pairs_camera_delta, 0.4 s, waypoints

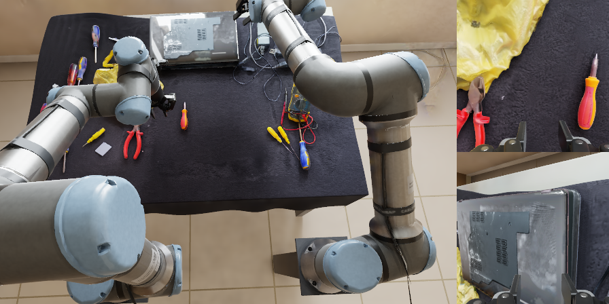R 44 -486 1075, -65 24 72, 76 15 63, 45. L -227 -126 966, 0 35 94, 98 -17 6, 36. Camera 953, 0 -35 -94

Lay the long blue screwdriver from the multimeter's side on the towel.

R: position x=+0 y=+0 z=+0 rotation rx=+0.0 ry=+0.0 rz=-0.1 grip=+1 | L: position x=-145 y=+28 z=-65 rotation rx=+0.0 ry=-7.0 rz=-18.7 grip=-1
